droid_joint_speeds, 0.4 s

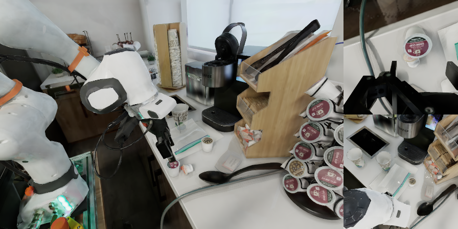R joints -14 -25 -11 -167 -10 160 6, 373 -152 99, 26 -11 -96, 37 93 0, 72. Camera 225 -552 477, 33 81 -49, 90 -42 -9

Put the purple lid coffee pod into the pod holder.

[0.00, -0.01, 0.00, 0.00, 0.00, 0.00, 0.00, 0.18]
